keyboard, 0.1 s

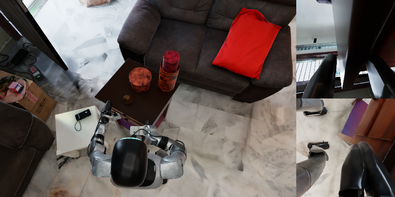R -43 1088 272, -34 90 26, 0 -28 96, 0. L -250 1081 440, 11 15 98, -2 99 -15, 36. Camera 1822, 0 91 40, 100 0 0

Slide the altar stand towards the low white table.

L> x36
